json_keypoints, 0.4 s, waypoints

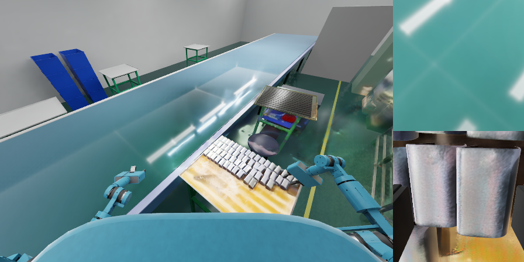R 474 -570 75, 22 21 -95, -67 -68 -31, 49. L 534 417 96, 74 1 -68, 1 -100 0, 72. Base. Camera 58 0 905, 73 2 -68, 0 -100 -3
{"right": {"points": [448.4, -595.6, 188.8, 497.7, -546.4, 85.1, 451.2, -593.3, 63.9]}, "left": {"points": [445.8, 416.3, 177.0, 535.0, 371.4, 96.1, 533.7, 463.4, 95.9]}, "base": [0.0, 0.0, 0.000]}

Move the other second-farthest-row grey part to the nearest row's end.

{"right": {"points": [447.0, -599.9, 186.9, 496.6, -551.3, 83.3, 451.0, -597.0, 62.3]}, "left": {"points": [445.9, 416.3, 177.1, 535.1, 371.5, 96.1, 533.7, 463.5, 96.0]}, "base": [0.0, 0.0, -0.003]}
